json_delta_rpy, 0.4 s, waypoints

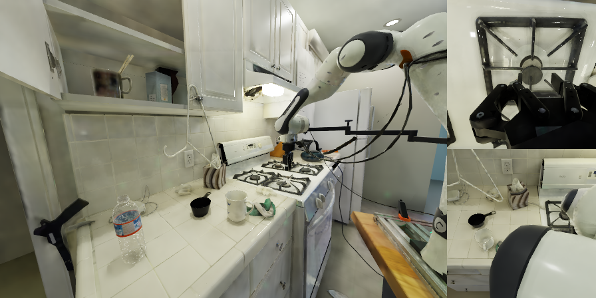R 423 -449 101, -2 1 -100, 23 97 1, 52. Camera 375 531 376, 45 -88 -15, -89 -45 -3

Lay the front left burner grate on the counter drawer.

{"arm": {"position": {"x": 3.3, "y": -3.2, "z": -0.2}, "rotation": {"roll": -0.8, "pitch": -0.8, "yaw": 0.0}}}
